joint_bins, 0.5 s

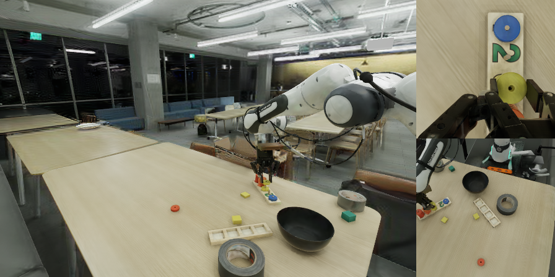R joints -13 45 -15 -76 15 103 7, 614 -247 62, -24 19 -95, 61 79 0, 36. Camera 189 554 508, 69 -68 -26, -71 -71 -1

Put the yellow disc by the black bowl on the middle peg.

128 128 128 128 128 129 128 62
